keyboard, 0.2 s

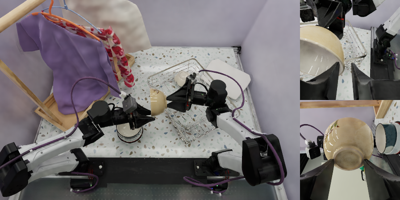R 80 704 387, -98 5 22, 4 100 -2, 57. L 10 701 320, 98 0 21, 20 -8 -98, 23. Camera 952, 0 87 48, 100 0 0

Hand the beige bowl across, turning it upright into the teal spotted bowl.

R> x40 L> d1 f2 x23
